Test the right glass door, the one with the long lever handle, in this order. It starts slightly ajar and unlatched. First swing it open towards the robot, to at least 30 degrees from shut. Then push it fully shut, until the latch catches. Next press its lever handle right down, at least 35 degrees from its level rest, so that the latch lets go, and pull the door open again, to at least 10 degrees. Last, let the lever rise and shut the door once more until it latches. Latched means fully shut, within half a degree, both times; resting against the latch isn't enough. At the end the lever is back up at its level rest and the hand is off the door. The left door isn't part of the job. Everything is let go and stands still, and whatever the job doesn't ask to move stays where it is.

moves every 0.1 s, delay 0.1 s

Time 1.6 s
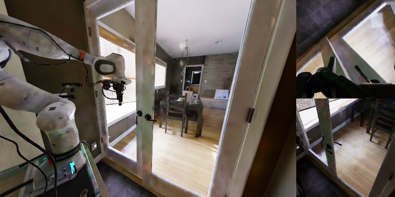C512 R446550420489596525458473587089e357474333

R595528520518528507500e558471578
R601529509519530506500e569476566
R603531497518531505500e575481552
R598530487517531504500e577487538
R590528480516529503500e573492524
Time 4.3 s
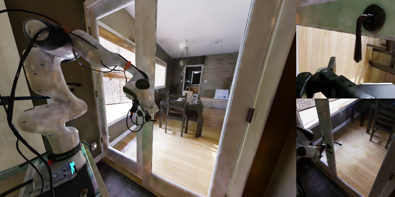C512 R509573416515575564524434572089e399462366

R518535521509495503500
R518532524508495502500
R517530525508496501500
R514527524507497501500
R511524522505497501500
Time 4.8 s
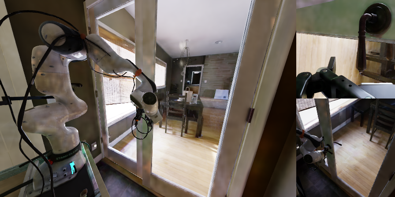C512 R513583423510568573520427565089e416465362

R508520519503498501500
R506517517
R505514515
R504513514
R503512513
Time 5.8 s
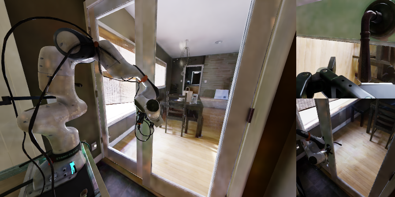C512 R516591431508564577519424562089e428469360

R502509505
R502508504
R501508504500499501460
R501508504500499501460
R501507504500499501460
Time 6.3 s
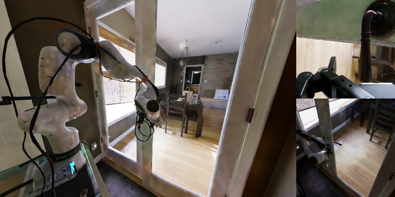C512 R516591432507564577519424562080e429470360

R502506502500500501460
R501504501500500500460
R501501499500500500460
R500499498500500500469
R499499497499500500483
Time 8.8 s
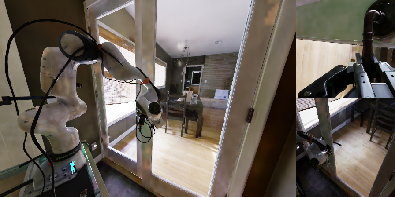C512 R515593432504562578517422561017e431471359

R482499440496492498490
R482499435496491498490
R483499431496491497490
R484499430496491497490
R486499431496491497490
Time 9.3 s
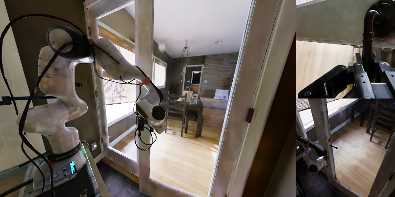C512 R511593417495562579510422562017e430470356

R489499433496491497490
R491500434497492497490
R493500437497492498490
R495501438497492499490
R496501439497491499490
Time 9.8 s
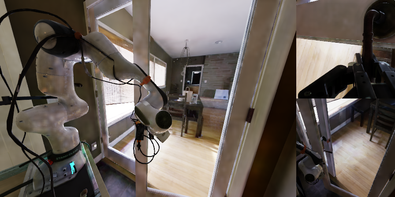C512 R507593398488562577502422563017e428470351

R497501442498491500490
R499501443499490500490
R500501444499490500490
R501501445499490500490
R503501445499490500490
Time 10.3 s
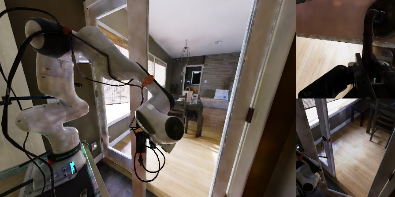C512 R505593377480564574494423564017e431472345

R505501444499489500490
R506501444499489500490
R507501446499490500490
R508501449499490500490
R507501459499492500490
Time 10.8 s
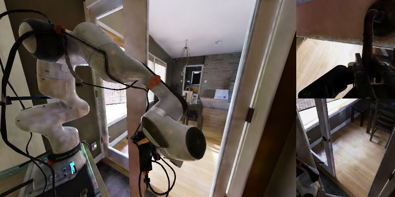C512 R506592361472564572487424563017e435475339

R506501468499494500490
R504501482499496500490
R503501493
R500501508499500500490
R498501519500502500490
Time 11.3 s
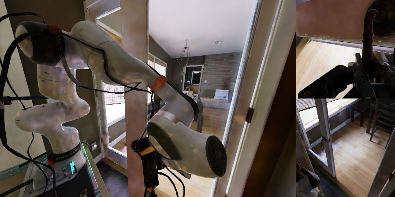C512 R508592350468564570483424563017e439479335

R497501534500505500490
R495501548500508500490
R494501558499510500490
R494500566499511499490
R496500568498511499490
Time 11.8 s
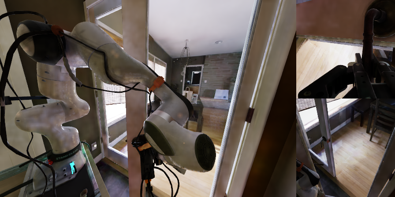C512 R506593358471563572488423562017e437477337

R497499565498511498490
R499499561497511498490
R501498557497511498490
R502498551496511498490
R504498548496511497490
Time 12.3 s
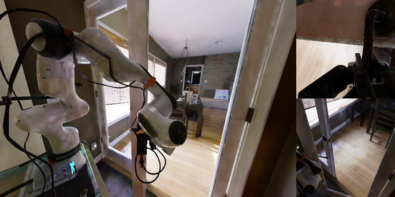C512 R505593381478561576496422562018e432473345

R505498547496511497490
R505498544496511497490
R507498544496511498490
R508498545496511498490
R508498543496511498490
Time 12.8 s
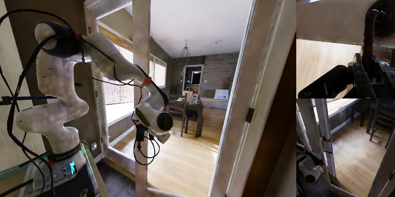C512 R507593400487561578503422562018e430470351

R509498543496511498490
R510498543496511498490
R510498540496510499490
R512498539496511499490
R512498539496511499490
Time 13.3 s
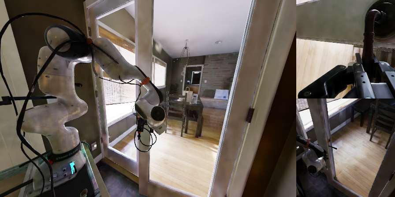C512 R511593418497562578510422562018e429470356

R513499538497511500490
R514498538497511499490
R515498538498510499490
R511498529498507499490
R511498527499506500490
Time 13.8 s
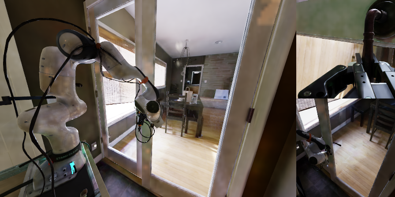C512 R516593433508565576516424563018e430470361

R510497524500505500490
R507497518500504500490
R507497517500504500490
R507497516500504500490
R506497513
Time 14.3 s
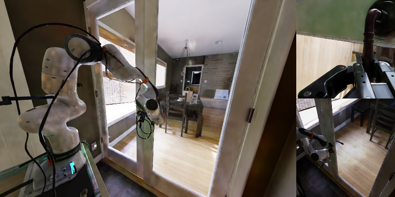C512 R519593439512565575519424563018e432471363

R506497513
R506497513500503500490
R506497513
R505497511
R505497511500503500490
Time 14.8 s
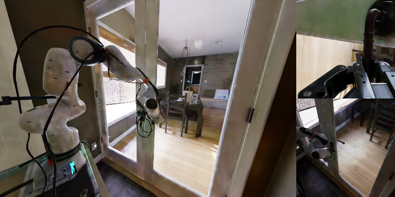C512 R521593443514565575520424562018e434472364

R506497513
R507497515500503500490
R507497515500503500490
R507497515
R507496515
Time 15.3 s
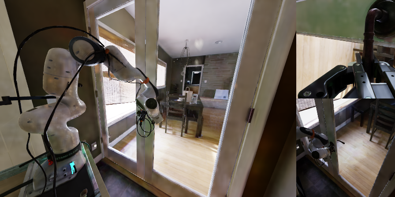C512 R521593443515566574521425562018e434472364

R507496515
R507496515
R507496515
R506496515
R506496515
R504500511505501506490
R501505508508500513490
R499510506512499520490
R497514504515498524490
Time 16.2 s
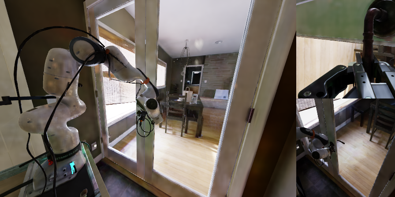C512 R521594443513565575526425560017e435474363

R495516504516498526490
R494517504516498527490
R492517505515498527490
R492516505515498527490
R491516506514498527490
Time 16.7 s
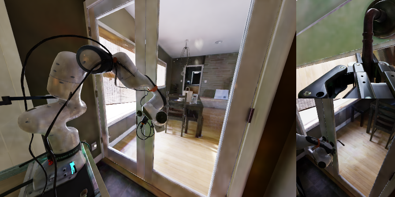C512 R519599444496552585547426547017e446480359

R490515506514498527490
R489514506513498526490
R489513506513498524490
R491510504510497518490
R492507501507497513490
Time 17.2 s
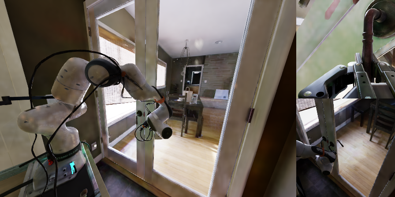C512 R516604446482530594571439534017e457492353

R490505488503495507490
R485505476500493505490
R480506462499491504490
R475506450498489503490
R473506443498489503490
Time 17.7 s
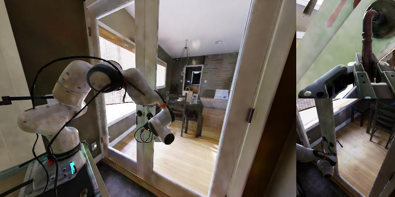C512 R514604444476524594573441534017e460496350

R474506439498489503490
R475506437497490502490
R476506438496490502490
R481507450496492501490
R483507451496492500490
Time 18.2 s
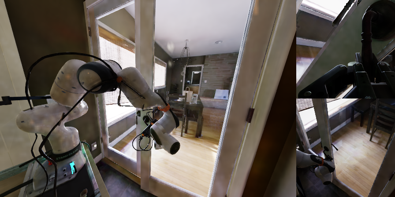C512 R507604426463521591570442542017e460497344

R484507451496492500490
R486507454496492499490
R487507454495492499490
R488507454495492498490
R493505462494494493490
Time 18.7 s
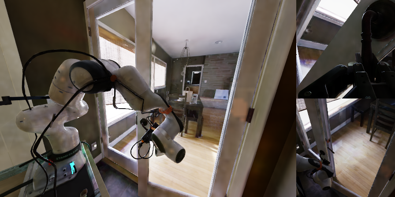C512 R503604412456521587566442547017e459496340

R497502470494495488490
R502499478492497480490
R506496485491498475490
R509494490489501471490
R510492494488502469490
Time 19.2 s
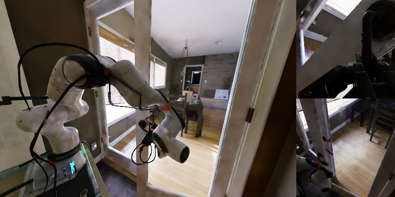C512 R503602405456530585554434552017e455492340

R510490498488504468490
R510489503488505468490
R510489510489507469490
R510488515489508469490
R511488525489510472490
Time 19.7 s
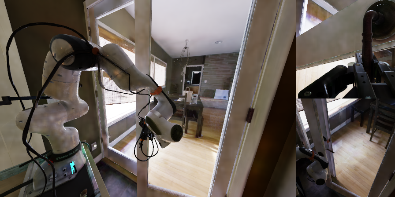C512 R507598406470549582531424557017e444480345

R512489532489511474490
R510491529490510480490
R511494531491510485490
R511496531493510490490
R511498532494510492490
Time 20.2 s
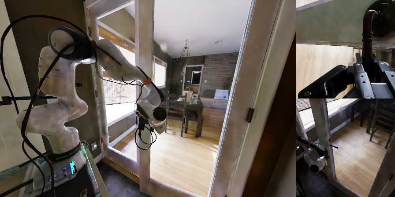C512 R512593420494560579515422561017e432471355

R512498533495511494490
R513498533495510495490
R510498526496508496490
R509497524498506498490
R509497524499506499490
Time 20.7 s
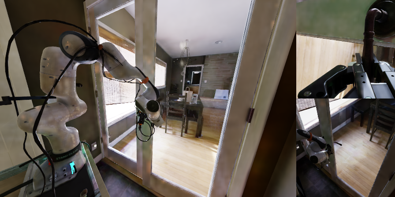C512 R517593434509565576516424563018e431471361

R507497518500504500490
R507497518500504500490
R507497518500504501490
R505497514500503500490
R505497514500503500490
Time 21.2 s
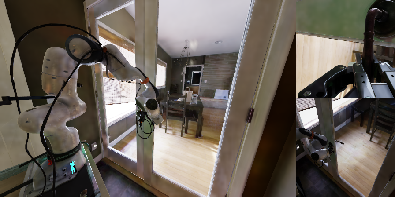C512 R520593441513565575519424563018e433472362

R505497513
R505497513500503500490
R504497511
R504497512
R505497513501503500490
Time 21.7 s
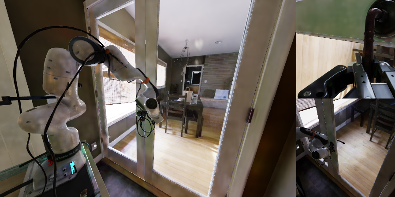C512 R521593443515565574520425562018e434473363

R506497516501503500490
R506497516501503500490
R506496516
R506496516
R506496516
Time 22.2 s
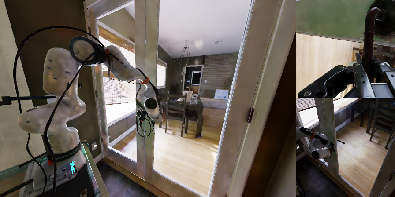C512 R521593443516565574521425562018e434473363

R506496516
R506496516
R506496516
R506496516
R501497507502500502540
R497498498503498505540
R496495494503498505540
R496491488503498504540
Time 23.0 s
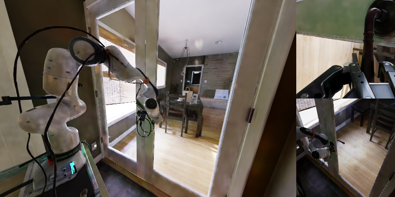C512 R521593444515565574522424562033e434473363

R495479474502499503540
R492467462501499502538
R487454449500499502526
R481446440499499502514
R476458452498499502500
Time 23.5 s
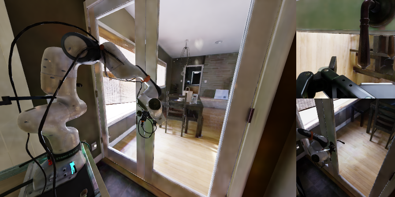C512 R524587435513562577522422559088e431471361

R475473468497500502500
R475489484496500503500
R477498492496499504500
R480501495497499504500
R482500495498499503500
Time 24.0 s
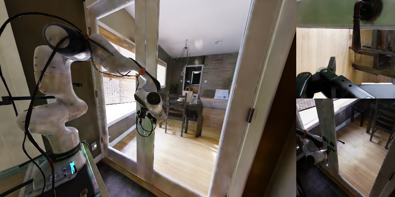C512 R522578426514562577522422559089e420466361

R485498495
R489496496
R494496496
R498497497
hold
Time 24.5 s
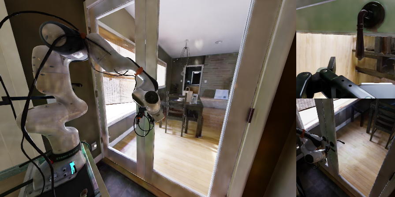C512 R517578425512564576523424560089e417465361

R502501500
R503502501
R503502502
R503502502
R503502502
R503502502
R503502502
R503502502
R503501502
R503501501
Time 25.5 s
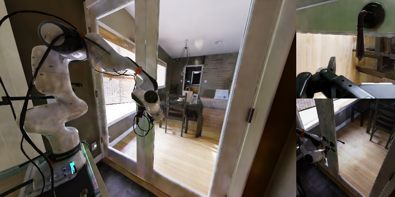C512 R517578425512564576524424561089e416465362

R503500501
R504499501
R503499501
R502499501
hold
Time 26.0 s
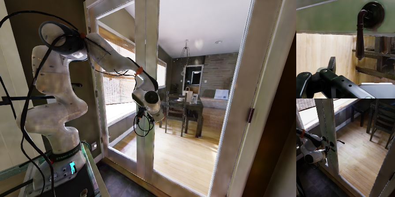C512 R517578425512564576524424560089e417465361

hold
hold
hold
hold
hold
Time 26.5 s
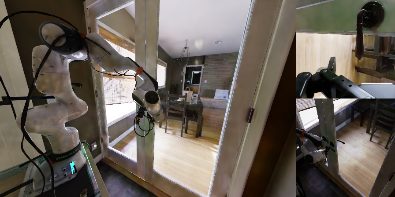C512 R518578425512564576523424560089e417465361

hold
hold
hold
hold
hold
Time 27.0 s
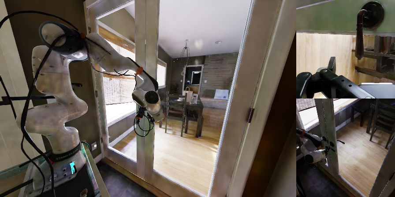C512 R518578425512564576523424560089e417465361

hold
hold
hold
